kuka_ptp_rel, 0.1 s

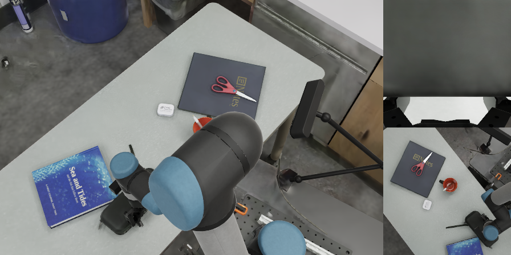R joints -193 -67 133 -144 -91 -5, 389 41 28, -22 3 -98, -15 -99 0, 80. Camera 51 342 1304, 26 -43 -86, -85 -52 0

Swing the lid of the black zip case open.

PTP_REL {A1 -0.03, A2 -0.69, A3 0.03, A4 0.19, A5 0.17, A6 0.20}
GRIP(80.4)
